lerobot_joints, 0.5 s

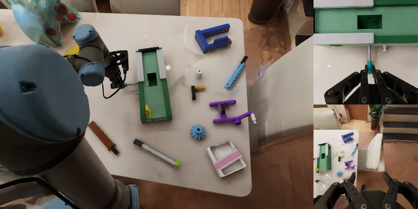R joints -73 -54 -112 -79 83 15, 370 -366 411, 46 -1 -89, 0 -100 1, 88. L joints -70 -107 -117 -45 82 94, 532 307 35, 4 -15 -99, -97 -26 0, 17. Camera 84 12 758, 45 15 -88, 16 -98 -8
{"right_j1.pos": -73.0, "right_j2.pos": -54.0, "right_j3.pos": -111.8, "right_j4.pos": -78.8, "right_j5.pos": 82.9, "right_j6.pos": 14.7, "right_grip.pos": 100, "left_j1.pos": -70.3, "left_j2.pos": -107.0, "left_j3.pos": -117.4, "left_j4.pos": -45.3, "left_j5.pos": 82.4, "left_j6.pos": 94.2, "left_grip.pos": 19}

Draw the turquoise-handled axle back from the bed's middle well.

{"right_j1.pos": -73.0, "right_j2.pos": -54.0, "right_j3.pos": -111.8, "right_j4.pos": -78.8, "right_j5.pos": 82.9, "right_j6.pos": 14.7, "right_grip.pos": 100, "left_j1.pos": -69.6, "left_j2.pos": -106.8, "left_j3.pos": -117.5, "left_j4.pos": -45.5, "left_j5.pos": 82.4, "left_j6.pos": 95.0, "left_grip.pos": 0}
